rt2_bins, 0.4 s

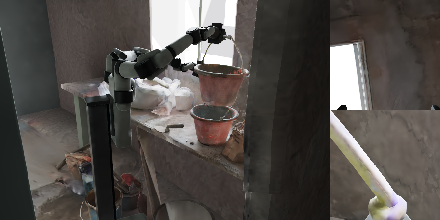R 507 -242 664, 89 36 -29, 27 10 96, 14. L 627 117 388, 91 -3 -42, -42 -1 -91, 53. Camera -366 -1569 827, 35 87 -34, 93 -38 0

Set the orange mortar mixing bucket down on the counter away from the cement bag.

0 120 164 124 129 127 140 255 120 165 137 129 133 142 103
